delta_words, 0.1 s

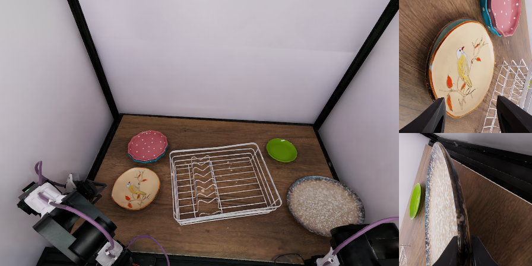R 581 791 256, 16 46 87, 39 78 -49, 8. L -350 730 361, 43 65 63, 49 -75 44, 44. Camera 859, 2 74 67, 100 -2 0

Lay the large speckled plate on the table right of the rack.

R left 35 down 22 away 2 tipaway 3 ccw 1 tipleft 11 close 8 L right 0 open 1
